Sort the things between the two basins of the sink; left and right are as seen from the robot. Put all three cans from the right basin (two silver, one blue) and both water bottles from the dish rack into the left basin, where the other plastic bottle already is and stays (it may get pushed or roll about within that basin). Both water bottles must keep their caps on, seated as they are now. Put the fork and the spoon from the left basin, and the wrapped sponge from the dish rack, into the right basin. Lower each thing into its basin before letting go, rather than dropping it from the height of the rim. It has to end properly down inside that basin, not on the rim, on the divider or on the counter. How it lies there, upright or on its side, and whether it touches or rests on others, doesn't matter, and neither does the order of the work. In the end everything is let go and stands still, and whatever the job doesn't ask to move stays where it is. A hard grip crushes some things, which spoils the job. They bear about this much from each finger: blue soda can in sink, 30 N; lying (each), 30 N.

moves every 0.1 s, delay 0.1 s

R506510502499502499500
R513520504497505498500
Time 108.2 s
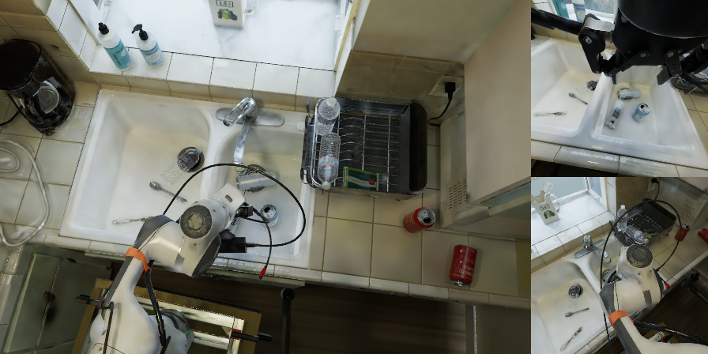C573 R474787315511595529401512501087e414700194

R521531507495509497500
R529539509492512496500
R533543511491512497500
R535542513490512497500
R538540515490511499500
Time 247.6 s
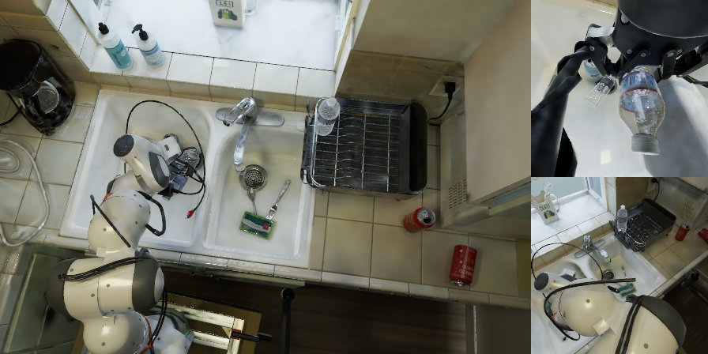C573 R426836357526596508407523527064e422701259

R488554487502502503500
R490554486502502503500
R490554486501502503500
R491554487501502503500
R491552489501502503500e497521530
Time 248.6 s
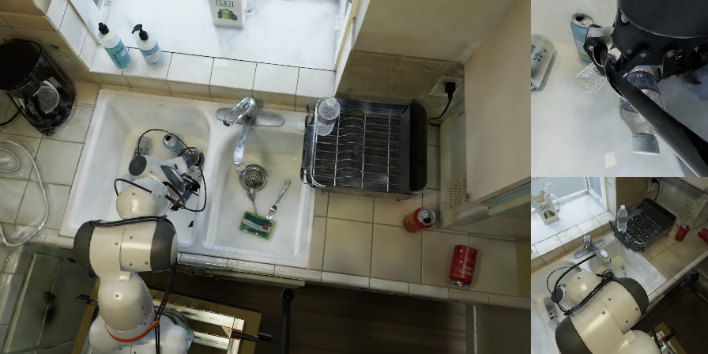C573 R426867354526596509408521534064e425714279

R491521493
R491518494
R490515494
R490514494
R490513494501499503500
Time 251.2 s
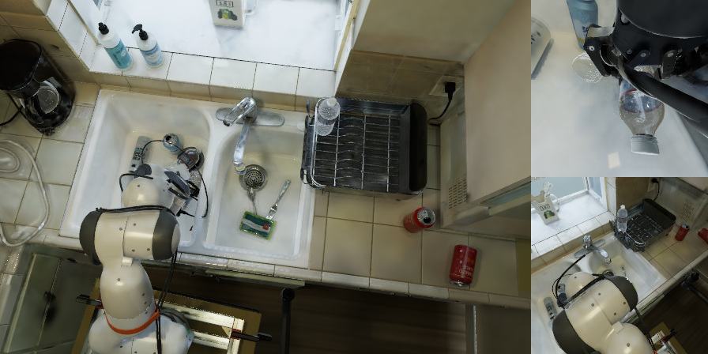C573 R424877352523597510408518534064e424720285

hold
R500500501500500499515
R500500501500500499515
R500500501500500499512
hold
hold
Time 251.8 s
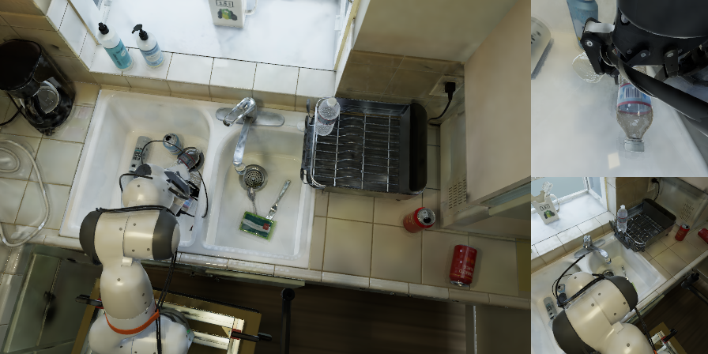C573 R424877352523597510408518534079e424720285

hold
hold
hold
hold
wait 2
R499489501
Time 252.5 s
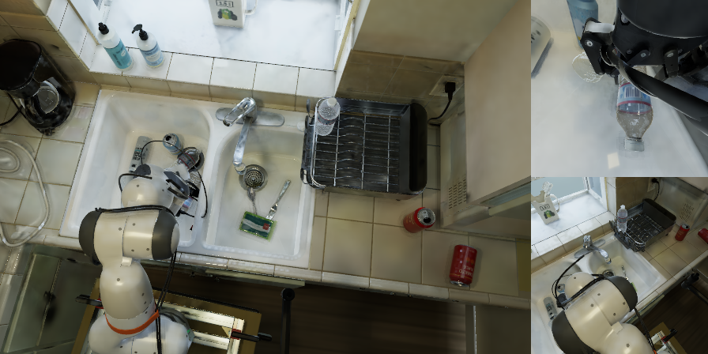C573 R424877352524597509408519534079e424719284

R497477501
R495456502
R492440500
R492426500500500501500
R496419500501499500500
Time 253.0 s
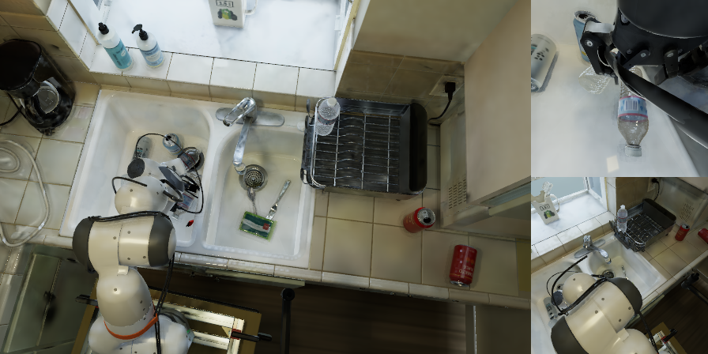C573 R422866356525596511409520536079e423714279

R501417501502499500508
R505419503502499500508
R511422505502499501506
R515425508502499501500
R521429510503499502500
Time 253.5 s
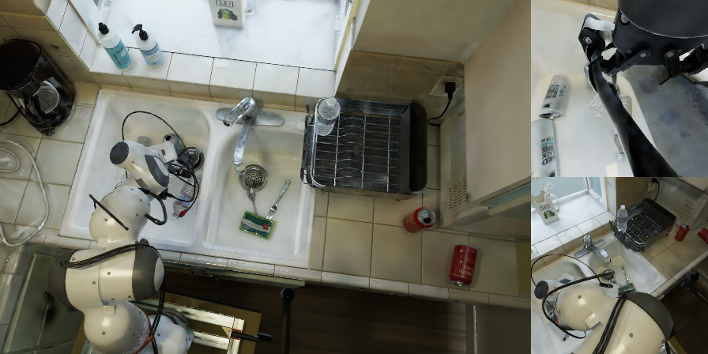C573 R424832362528594517410520538087e420701259

R525431513503499503500
R531433516504499504500
R535435518504499505500
R541438518505499505500
R545441518506499505500
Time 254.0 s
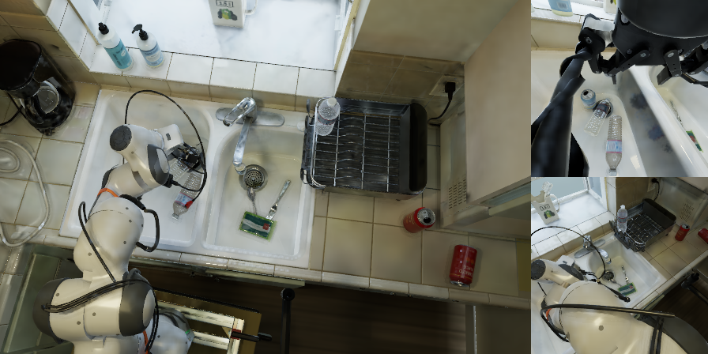C573 R434808368527594523410516541087e419696246

R544450516506498505500
R541458514505498505500
R538466512505498505500
R536470512505498504500
R536473512505498504500
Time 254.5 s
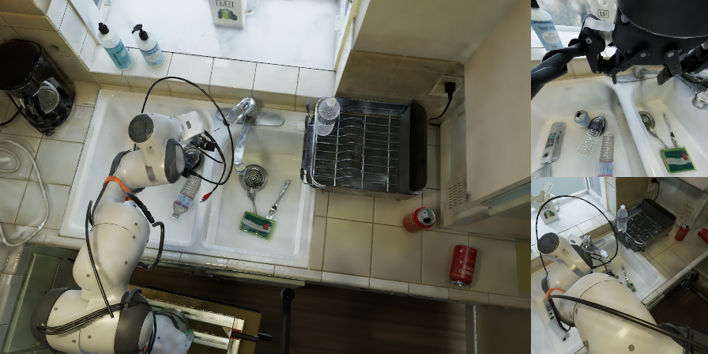C573 R451788373524592532410508544087e420695240

R538474513506498504500
R540476514507498504500
R542477514508498503500
R544478515509498503500
R545480515510498503500
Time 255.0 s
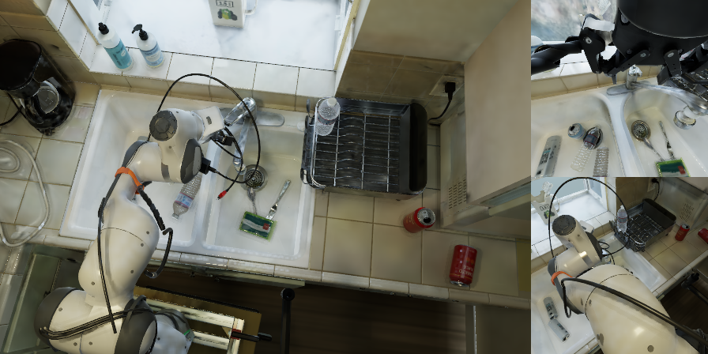C573 R463779375522591537411503545087e421695239

R547482514510498502500
R549484514511499501500
R551487515511499501500
R552489515511499500500
R554492515510499500500
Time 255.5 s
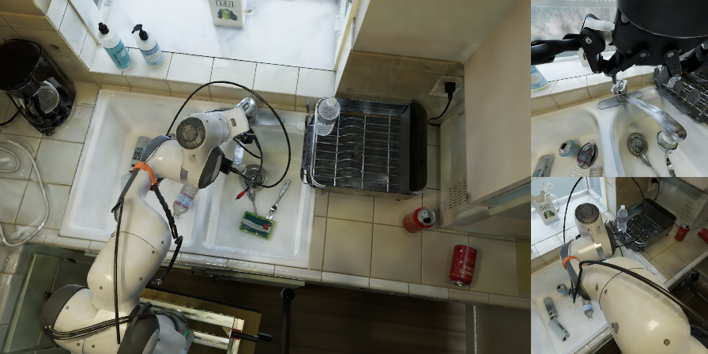C573 R480771376520586547412495547087e424695239

R556495515510499499500
R558497515510500498500
R559498514511500497500
R560500513511500496500
R561501511511501495500
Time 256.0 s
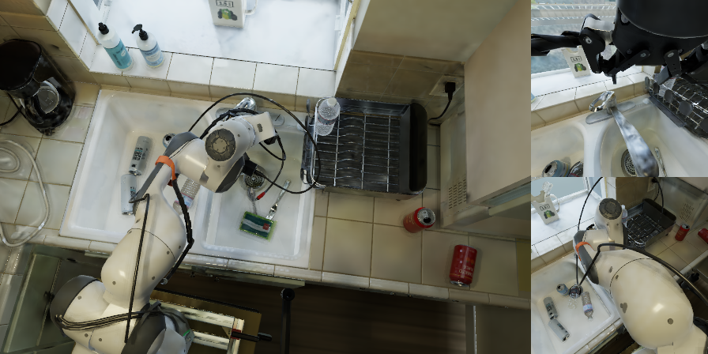C573 R497769378521581555412491547087e427696242

R562502509510502494500
R563502508510502493500
R563502506510503491500
R564502504511503490500
R565503502511504488500
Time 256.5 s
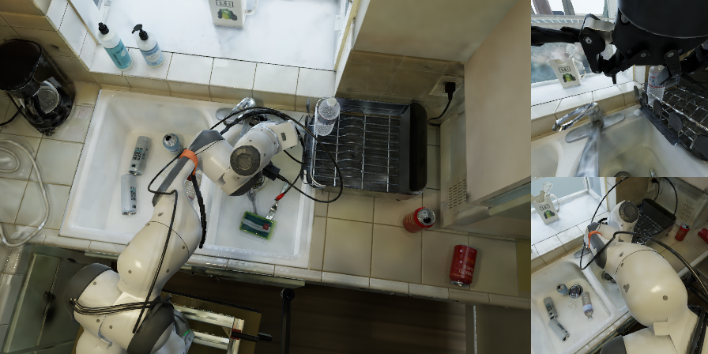C573 R513768378526573563413490549087e430697246

R564503500510505487500
R551504501507504489500
R547505502506504490500
R544505503506504490500
R544505502506505490500
